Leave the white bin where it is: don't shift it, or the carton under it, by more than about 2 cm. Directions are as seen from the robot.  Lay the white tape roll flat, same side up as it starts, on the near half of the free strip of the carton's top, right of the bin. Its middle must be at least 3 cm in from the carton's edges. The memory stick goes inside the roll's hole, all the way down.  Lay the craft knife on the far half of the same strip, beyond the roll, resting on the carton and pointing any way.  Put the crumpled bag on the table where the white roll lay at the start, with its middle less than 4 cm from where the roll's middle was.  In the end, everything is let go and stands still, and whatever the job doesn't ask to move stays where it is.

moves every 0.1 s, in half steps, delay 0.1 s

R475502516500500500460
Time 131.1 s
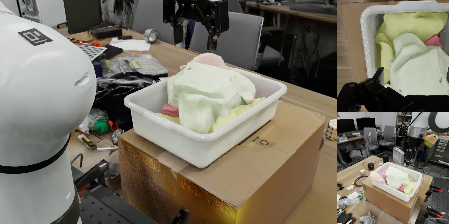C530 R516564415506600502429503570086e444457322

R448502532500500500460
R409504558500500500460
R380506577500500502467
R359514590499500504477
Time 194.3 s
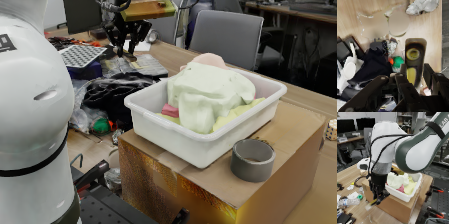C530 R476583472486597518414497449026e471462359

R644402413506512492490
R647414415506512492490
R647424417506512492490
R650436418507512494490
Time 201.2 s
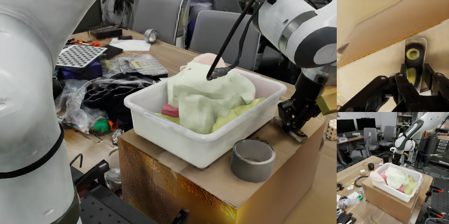C530 R579618426491596525407501464026e513483353

R517516512
R517516511
R513516511
R510512508
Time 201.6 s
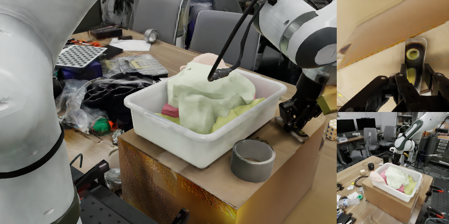C530 R580619427492597524406501465026e513484354

R507508505
R504502501
hold
hold
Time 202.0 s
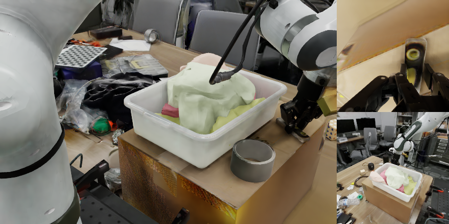C530 R581620428492597524406501465026e514485355

R497500497
R497500497
R497500497
R497500497
R497500497
R495500497
R495500497
R495500497
R495500497
R495500497
R495500497
R495500497
R495500497
R497500497498500500516
R497498497498500500516
R496498499498500500516
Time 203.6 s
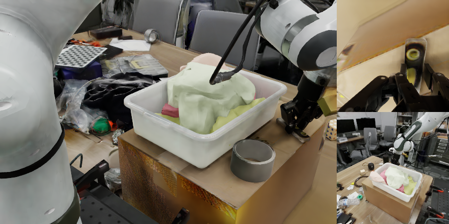C530 R581620428492597524406501465033e514485355

R498496500500502500509
R505470495
R508446490
R511408477
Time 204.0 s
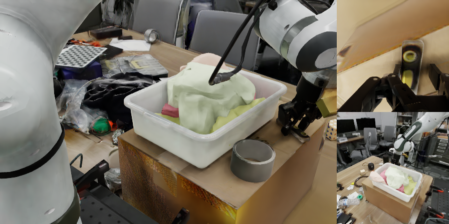C530 R581620427492597524406501465042e513484354

R508378465
R502358454
R492350448
R484360448
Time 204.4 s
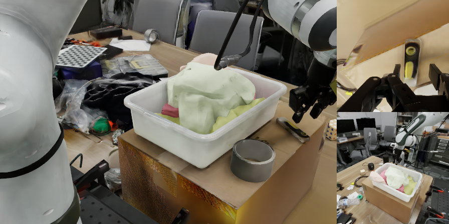C530 R585604421494597522406502466042e507477350

R479376452503498505500
R478396458505496505500
R480412466505496505500
R481440482505496505500
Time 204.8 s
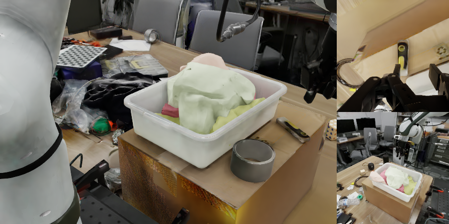C530 R584589413494598521406501467042e499469346

R483462496507496505500
R483476508507496505500
R486484511507496505500
R488484511507496505500
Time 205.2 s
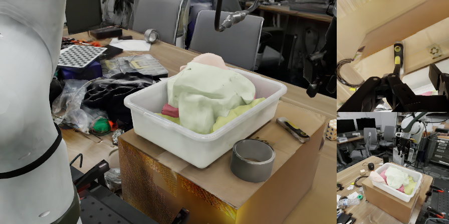C530 R583586411494598521406501467042e495467345

R491482512507496503500
R494482510507496503500
R497486505
R500490502
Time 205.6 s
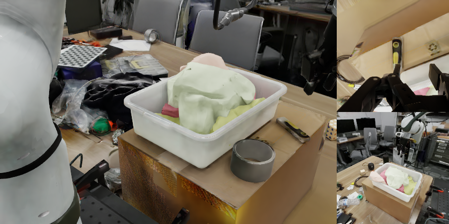C530 R582584413492597524406501465042e495467345

R502496500
hold
hold
hold
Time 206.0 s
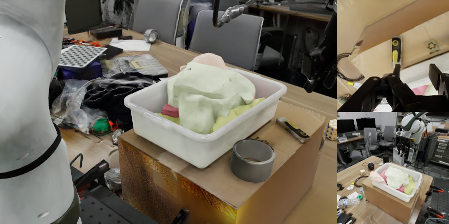C530 R582583412492597524406501465042e494466344

hold
hold
hold
hold
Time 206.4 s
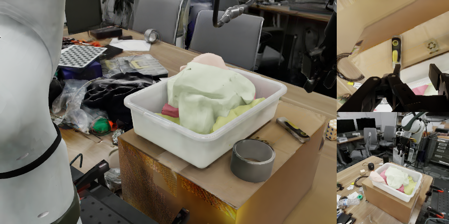C530 R582583412492597524406501465042e494466344

hold
hold
hold
hold
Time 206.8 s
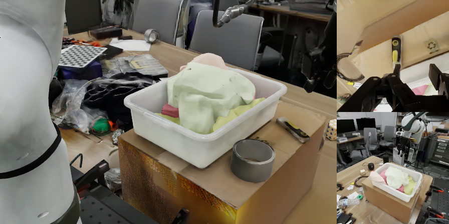C530 R582583412492597524406501465042e494466344

hold
hold
hold
hold
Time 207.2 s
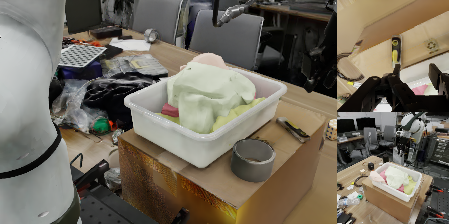C530 R582583412492597524406501465042e494466344

hold
hold
hold
hold
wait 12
done
